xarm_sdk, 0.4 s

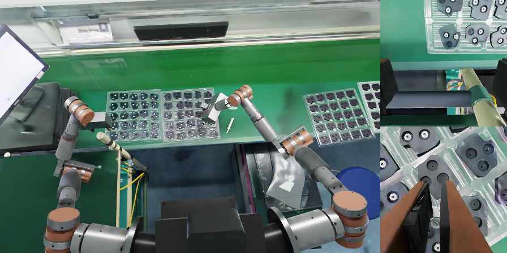R 558 -56 57, 22 38 -90, 87 -50 0, 7. L 462 450 155, 0 -2 -100, 0 -100 2, 72. Camera 54 42 1263, 33 -1 -94, -6 -100 -1
right.set_servo_cartesian([558.4, -56.3, 57.0, -179.8, -26.0, 60.1])
right.set_gripper_position(85)
left.set_servo_cartesian([462.4, 450.0, 154.8, 178.6, 0.0, 0.3])
left.set_gripper_position(850)

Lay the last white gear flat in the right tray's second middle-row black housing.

right.set_servo_cartesian([574.1, 44.9, 58.2, -180.0, -26.0, 41.3])
right.set_gripper_position(25)
left.set_servo_cartesian([461.4, 451.9, 153.7, 178.7, -0.1, 0.4])
